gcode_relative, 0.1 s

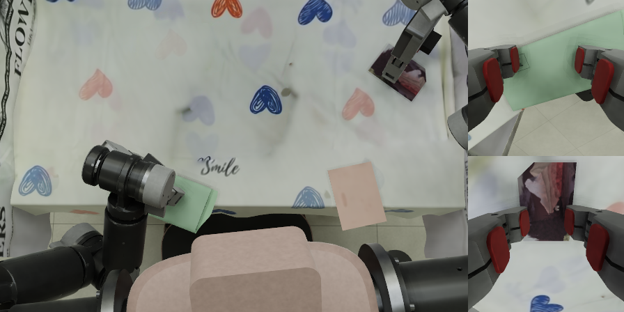R 484 -418 31, -6 -6 -100, -72 69 0, 58. L 269 164 22, 9 -9 -99, -75 -67 -1, 90. Camera 81 16 1173, 19 -2 -98, -11 -99 0

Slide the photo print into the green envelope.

T1 G91 G1 X0.0 Y-0.2 Z-1.4 A0.0 B0.0 C0.0 S57.5
T2 G91 G1 X0.0 Y0.0 Z0.0 A0.0 B0.0 C0.0 S89.3
